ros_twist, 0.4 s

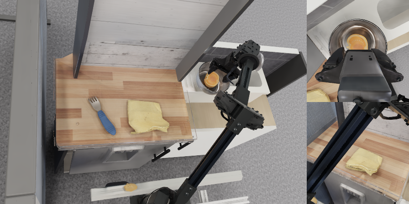R 383 -256 70, 0 2 -100, -47 -88 -2, 50. Camera -3 250 720, 38 -35 -86, -13 -94 32

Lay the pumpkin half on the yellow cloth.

twist: {linear: {x: -0.001, y: -0.001, z: 0.000}, angular: {x: 0.00, y: 0.00, z: 0.00}}
gripper: {position: 0.051}
